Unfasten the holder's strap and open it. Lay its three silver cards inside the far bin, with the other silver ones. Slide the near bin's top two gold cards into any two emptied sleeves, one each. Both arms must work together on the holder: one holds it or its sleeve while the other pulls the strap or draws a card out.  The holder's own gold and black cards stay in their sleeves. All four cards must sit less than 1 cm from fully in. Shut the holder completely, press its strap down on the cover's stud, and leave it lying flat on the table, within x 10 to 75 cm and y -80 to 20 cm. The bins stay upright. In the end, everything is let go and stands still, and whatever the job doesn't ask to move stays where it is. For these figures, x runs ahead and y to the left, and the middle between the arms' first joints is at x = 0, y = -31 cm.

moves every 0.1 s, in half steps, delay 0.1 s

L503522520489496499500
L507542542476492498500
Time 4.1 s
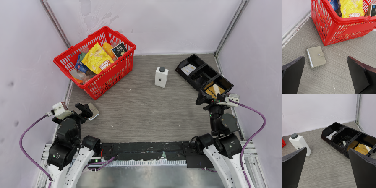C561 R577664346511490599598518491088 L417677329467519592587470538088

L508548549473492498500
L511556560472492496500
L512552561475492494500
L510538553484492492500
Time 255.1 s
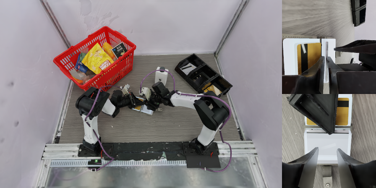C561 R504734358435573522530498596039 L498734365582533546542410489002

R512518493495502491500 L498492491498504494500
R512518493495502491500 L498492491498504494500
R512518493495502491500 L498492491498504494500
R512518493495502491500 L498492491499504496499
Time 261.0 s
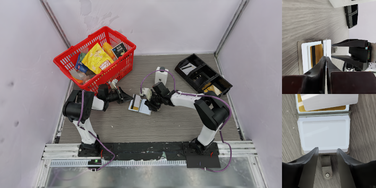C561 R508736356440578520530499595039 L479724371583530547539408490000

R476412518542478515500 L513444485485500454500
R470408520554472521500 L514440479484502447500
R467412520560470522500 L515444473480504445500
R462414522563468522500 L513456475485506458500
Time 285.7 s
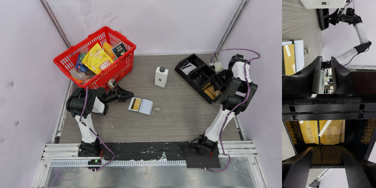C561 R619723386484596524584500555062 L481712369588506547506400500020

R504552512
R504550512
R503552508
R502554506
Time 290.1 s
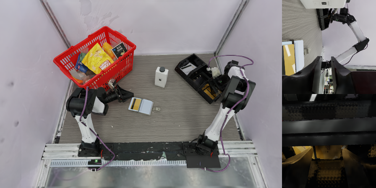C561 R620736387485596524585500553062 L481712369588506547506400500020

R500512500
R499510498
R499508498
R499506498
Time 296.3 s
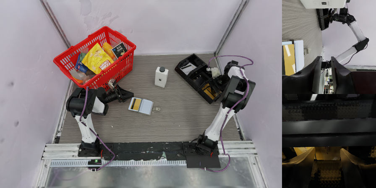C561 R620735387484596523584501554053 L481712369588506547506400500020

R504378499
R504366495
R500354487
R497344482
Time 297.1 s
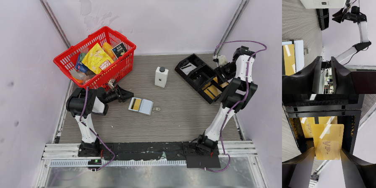C561 R621711389485596524584500554053 L481712369588506547506400500020

R499464486
R500464490
R502464493
R503466498508500497500
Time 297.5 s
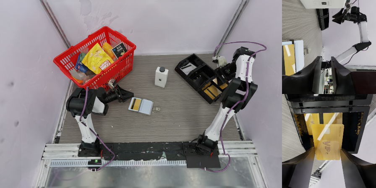C561 R620711387483596520584503554053 L481712369588506547506400500020

R504470499508500497500
R504478502506500498500
R502490503
hold
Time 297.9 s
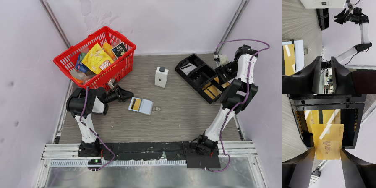C561 R620706386485596524584500554053 L481712369588506547506400500020

R500508500
R500508500
R498508501
R498508501
R498508501
R498508501
R498508501
R498508501
R498508501
R498508501
R498508501
R498508501
R500506500
R500506500
R500504500
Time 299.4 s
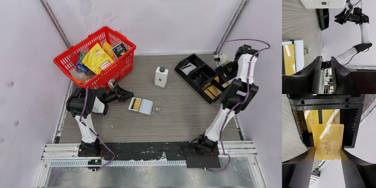C561 R621706386485596524584500554053 L481712369588506547506400500020

hold
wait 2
R469496493500508500500
R442492487500516500500
R414486480500522500500
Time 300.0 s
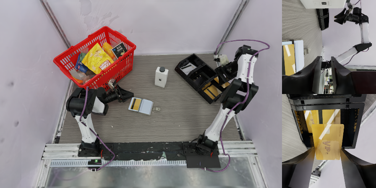C561 R620708386484596522585502553053 L481712369588506547506400500020

R430466491508518497500
R432450497514522492500
R437454493513526490500
R425466485507532492500
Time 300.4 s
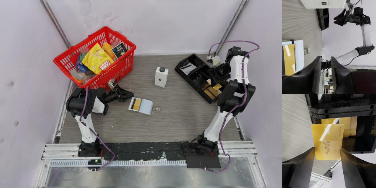C561 R606707382484596522589505546053 L481712369588506547506400500020

R443470491507526492500
R437470493507526492500
R437470491508530491500
R425470482507532492500
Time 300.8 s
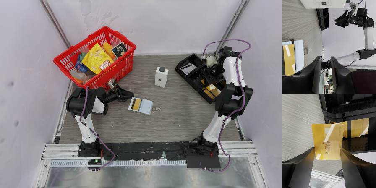C561 R596705380487597522593504537053 L481712369588506547506400500020

R440470488509526493500
R439470489509526493500
R440474488509530493500
R427478483508534494500
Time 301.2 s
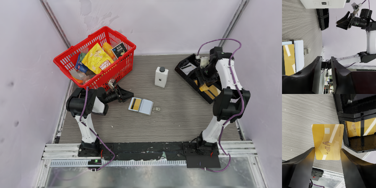C561 R585703378490597523596504528053 L481712369588506547506400500020

R441480490509526493500
R440478491511528494500
R441482490511530494500
R429484484509532493500
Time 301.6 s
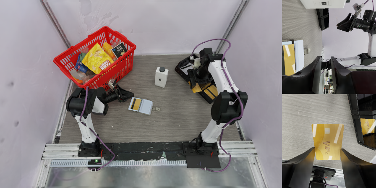C561 R574703376492597523598503521053 L481712369588506547506400500020

R443484488511524494500
R439484489511522494500 L509500498
R441488490511524494500 L516498498
R429492484512526493500 L524498494
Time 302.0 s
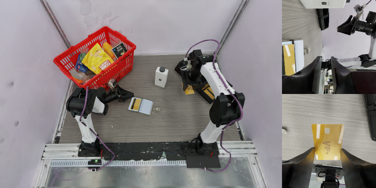C561 R563703373494597522599503513053 L482712369588506547506400500020

R443490488512520496500 L519498495
R443492488512522496500 L519498498499496498500
R443490491515524496500 L518496501
R430496488514526495500 L523496497499496496500
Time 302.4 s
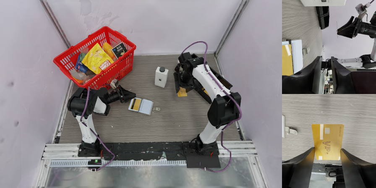C561 R552704370497598522600502505053 L485712369588506546507400500020

R441494490514520495500 L516498498
R440496491512520496500 L516498498
R442502494512524496500 L517504499
R430506491511526494500 L523506497
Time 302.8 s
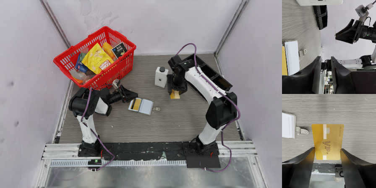C561 R542704366498597523600501502053 L488710368589504546505400498020

R442506494511520494500 L519506495
R439508496509522495500 L517508499496498498500
R437502501513524497500 L518506501495496496500
R424502500515526496500 L523506500495496496500
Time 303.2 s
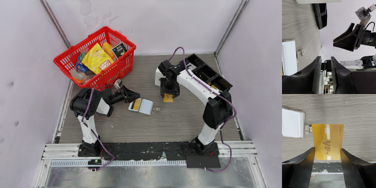C561 R531707362501598522600500494053 L492710367589504546505400499020

R437498503513520497500 L520504500
R433498501513520497500 L510502503
R436498502513522497500 L501502507
R430498498512524496500 L499504506
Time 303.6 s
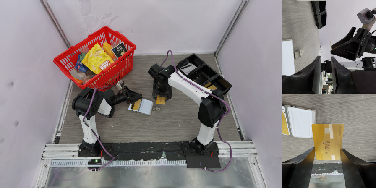C561 R521709360502597522599500489053 L495710366589504546504400500020

R442498494512518496500 L499504506
R451498492511518494500 L498504504
R465494497511518494500 L498504504
R466492501511516494500
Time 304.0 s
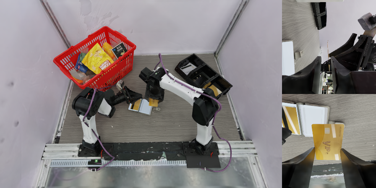C561 R510711357504597523599500483053 L495711366588504547504400501020

R471494502511514494500
R477494500509512493500
R484492502509512493500
R487492503511510494500
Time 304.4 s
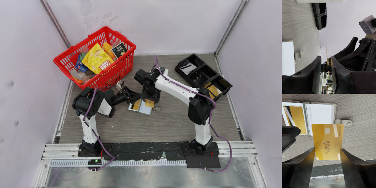C561 R505712357505597523598500479053 L495711367588504547504400501020

R487492503511508494500
R488492501511508494500
R485492504511508494500
R492492506509506493500
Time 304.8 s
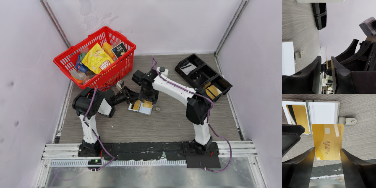C561 R502712356505597523597500477053 L495711367588504547504400501020

R498490507509506493500
R503490508509504493500
R506488508511504494500
R506488508511502494500
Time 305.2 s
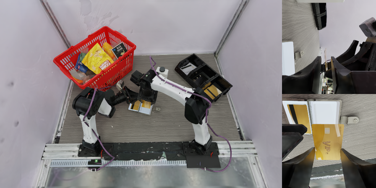C561 R501712356506597522597500476053 L495711367588504547504400501020

R505488509511502494500
R503488508509502495500
R502490506508502497500
R502494503
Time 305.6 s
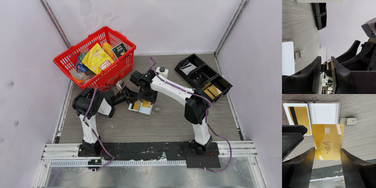C561 R502711356508596525597499475053 L495711367588504547504400501020

hold
hold
hold
hold
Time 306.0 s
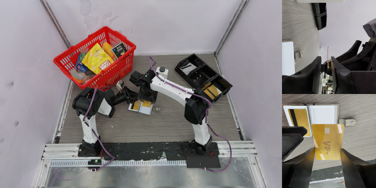C561 R502711357509596527597498474053 L495711367588504547503400501020

hold
L509496498500500497500
L515494496498500494500
L516494498499500493500
L518492497
L519490498
L517486499
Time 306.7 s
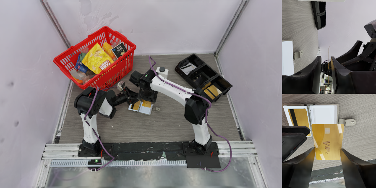C561 R502711357509596527597498474053 L496712366588503547502400503020

L520488500
L520488500
L518488501
L512488503
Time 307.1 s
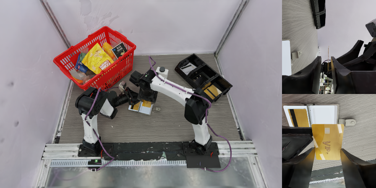C561 R502711357509596527597498474053 L499711365589503546501400503020

L508488507
L503488508503498498480
L505488506503498498480
L505488506504500499488
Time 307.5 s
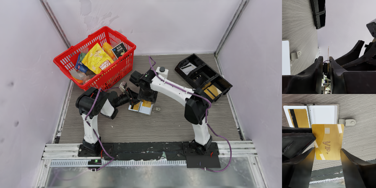C561 R502711357509596527597498474053 L499711365588502547501400503006

L504492505
L504492505
L504492505
L504492505
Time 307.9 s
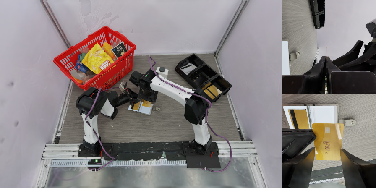C561 R502711357510596527597498474053 L499711365588502547501400503000

L502492503
L501494502
R498500497 L501494502
R498500497 L501494502
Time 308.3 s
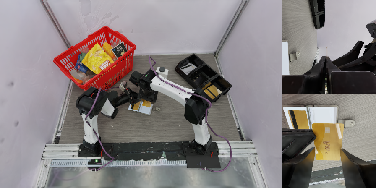C561 R503711357510595528597497474053 L500711365588502547501400503000

R498500497 L501494502
R498500497 L500494500
R498500497 L500494500
R498500497 L500494500
R498500497 L500494500
R498500497 L500496500
R498502497
R498502497
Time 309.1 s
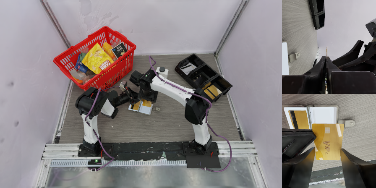C561 R503711357510595528597498474053 L500710365588502547501400502000

R498502497
R498504497
R498502497
R496502498
R496502498
R496502498
R496502498
R496502498
R496502498
R496502498
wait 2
R499502498498500501514
R499502498498500501507
R500502500500500500505
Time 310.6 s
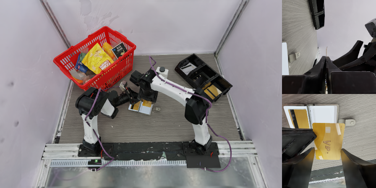C561 R502711356508596525597499474059 L500710366588502547501400501000

R511502514508502494500 L499502496
R512502519509502493500 L499504496
R512502516508502494500 L499504496
R512500516508502494500 L499504496
R511500517508502494511 L499504496
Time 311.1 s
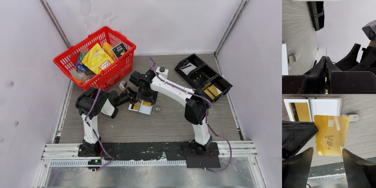C561 R501711355506597524597500475061 L500710366588501548501400501000

R511500514506502495511 L499504496
R509502511505502496508 L499504496
R506502505 L501504494
R506502501 L501504494
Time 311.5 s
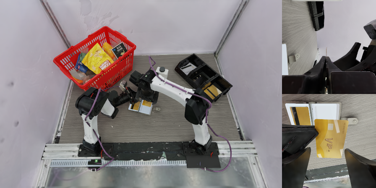C561 R501711357508596527597500475071 L500710366588501548501400501000

R504502499 L502504496
R503502498 L500504497
R502502496
R508482494
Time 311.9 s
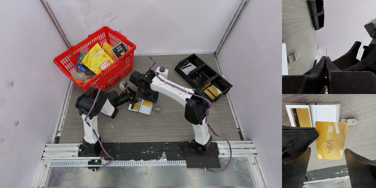C561 R501711357508596527597499475071 L500710366588501547501400501000

R512462493
R515462493503484500500
R515464493508468504500
R516472495513454507500 L471504508
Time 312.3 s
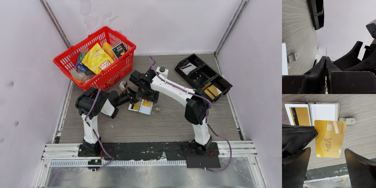C561 R502709356508596528598499479071 L500710366588501547501400501000

R515478496516444511500 L443504514
R507484502517440512500 L420508521
R501488507518438514500 L410512524
R496494508518438517500 L427526513500502510500
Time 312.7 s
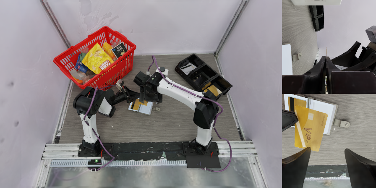C561 R506708353500594533600500500071 L492709369587500548500400500000

R496494508516438518500 L445542504500504520500
R492492509517436519500 L462564504503506533500
R487490510517436519500 L471578508505504542500
R483492511519434521500 L480574510508506539500
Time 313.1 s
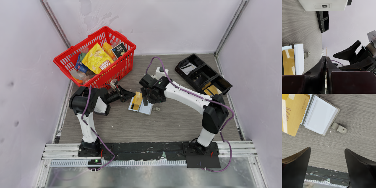C561 R509709352486592537595502530071 L483716371587509548510401500000

R480494510519434521500 L484568512510506535500
R479496512519434521500 L490562510506510524500
R474498512519434521500 L495562506501512517500
R468504517519434521490 L495550504497510510500
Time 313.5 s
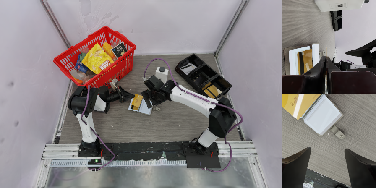C561 R511711352472589537583503555071 L483723373587517546522403494000

R462510519519434521490 L494540499495506506500
R454516523520432523485 L495522496496504505500
R448518525520432523492 L493514501
R444522526521430524487 L493514501
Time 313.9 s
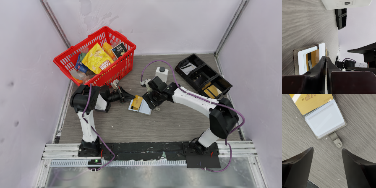C561 R510715353460586533567503574057 L483726373588519544524403494000

R442526527518430524492 L493512501
R446534524516432521487 L494510502
R450534521515438519492 L496508501
R455524514512448519495 L499506498
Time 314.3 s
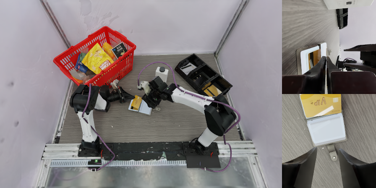C561 R506720356448581526544500590043 L482727373588520543525403494000

R463518508509462518500 L500504497
R468514504507474515500
R474516502504482515500
R477518503501488512500
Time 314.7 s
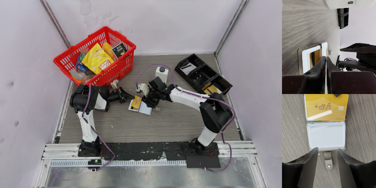C561 R504724357442579521531497595040 L482728373588521543526403495000

R478520502499490511500
R478520502499490511500
R480514500499492511500
R482508499499492511500
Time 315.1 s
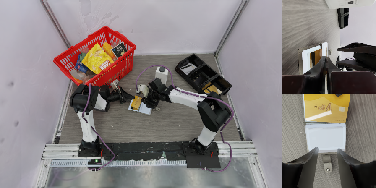C561 R503727357442579521529497596040 L482728373588521543526403495000

R482504499499492511500
R482502499499492511500
R483502498497492510500
R483502498497492510500
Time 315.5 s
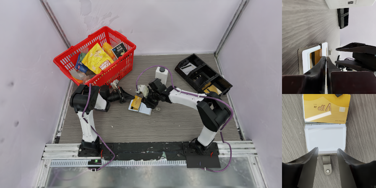C561 R503727357441578521529496596040 L482728373588521543526403495000

R486502498497492510500
R489500499498494507500
R494500499
hold
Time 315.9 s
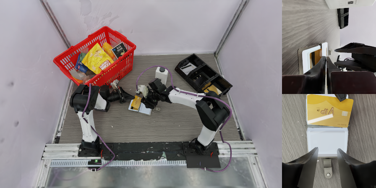C561 R501727357437576518526499597040 L482728373588521543526403495000

hold
hold
hold
hold
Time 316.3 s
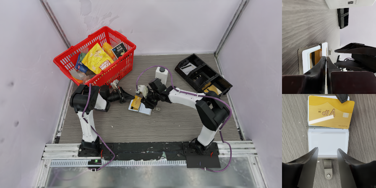C561 R501727357437575517525499597040 L482728373588521543526403495000

R500514500
R500526500
R500528500
R502530499 L500504497502496499500
R498524501 L502506496
R497518502 L501508494
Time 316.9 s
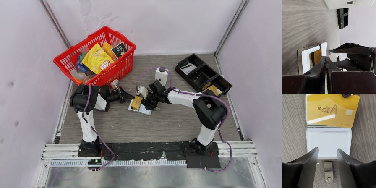C561 R501732357437576516525500597040 L482728373588520543525403494000

R501516502 L502510496500492500500
R503516500 L500508497501490502500
R504512499 L500508497501490502500
R507514499 L501506502501492502500
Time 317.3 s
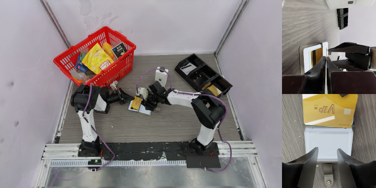C561 R501734357437575517525499597040 L481728372587520545525403495000

R512518496 L502504503
R514520495 L502504503
R515520493 L501504502
R517520492498502494500 L503506500
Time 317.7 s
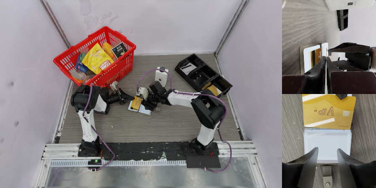C561 R500734357434573518525498597040 L481728372586519547525403494000

R517518492497502492500 L503506500
R517518492497502492500 L502504499
R517518492497502490500
R518518491497502490500
